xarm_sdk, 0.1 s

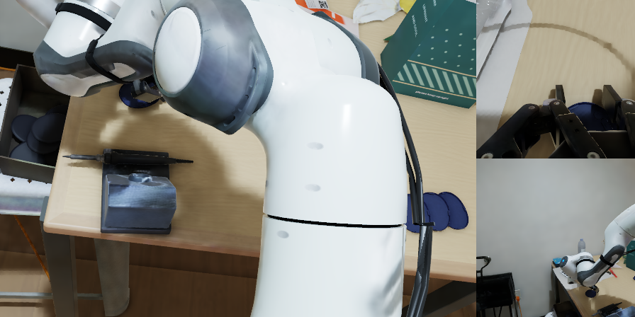R 652 -130 20, -11 -67 -73, -98 17 -1, 43. Camera 39 193 867, 42 -40 -82, -34 -90 26
arm.set_servo_cartesian([651.6, -129.7, 19.5, -179.0, -42.8, -100.7])
arm.set_gripper_position(412)

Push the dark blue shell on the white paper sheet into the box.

arm.set_servo_cartesian([643.9, -140.3, 17.0, -180.6, -41.9, -99.2])
arm.set_gripper_position(410)
